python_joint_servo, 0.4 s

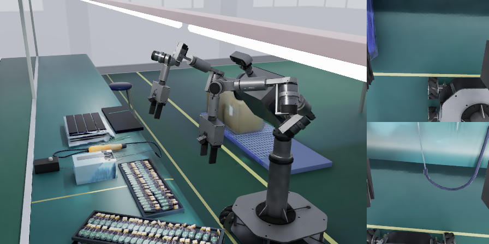R joints 70 74 -11 -44 98 96 49, 770 -128 200, 28 2 -96, 4 -100 -1, 72. L joints 92 -41 -130 -87 -115 76 -50, 694 367 158, 8 -1 -100, 0 -100 1, 72. Base. Camera 1315 1617 820, -35 -87 -34, -93 38 0
right.servo_j([1.220, 1.287, -0.192, -0.768, 1.707, 1.668, 0.859])
right.gripper.move(0.072)
left.servo_j([1.610, -0.710, -2.263, -1.527, -2.000, 1.331, -0.865])
left.gripper.move(0.072)
base.move(0.000, 0.000, 0.000)

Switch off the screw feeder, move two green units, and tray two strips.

base.move(0.019, 0.006, 0.000)
